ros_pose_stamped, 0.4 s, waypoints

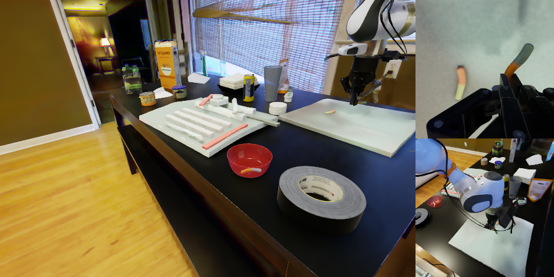R 430 -400 77, 1 -1 -100, -99 14 -1, 7. Camera 180 503 337, 71 -53 -46, -62 -78 -6
pose: {position: {x: 0.4300, y: -0.3999, z: 0.0767}, orientation: {x: 0.656, y: -0.755, z: 0.007, w: 0.002}}
gripper: {position: 0.0066}

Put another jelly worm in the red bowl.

pose: {position: {x: 0.4394, y: -0.2229, z: 0.0912}, orientation: {x: 0.648, y: -0.762, z: -0.002, w: 0.001}}
gripper: {position: 0.0005}
